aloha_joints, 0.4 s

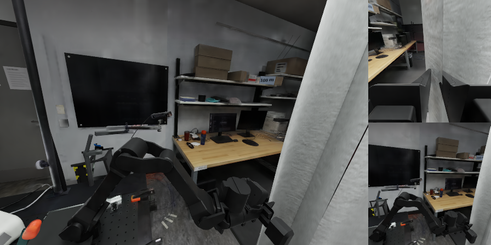R joints -23 124 70 49 -22 -1, 565 -172 162, 100 -2 -8, -2 -100 -3, 10. Camera 170 -345 504, 36 89 -27, 93 -36 7
[-0.405, 2.160, 1.220, 0.848, -0.382, -0.011, 0.11]

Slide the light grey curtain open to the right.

[-0.452, 2.188, 1.268, 0.836, -0.390, -0.012, 0.07]
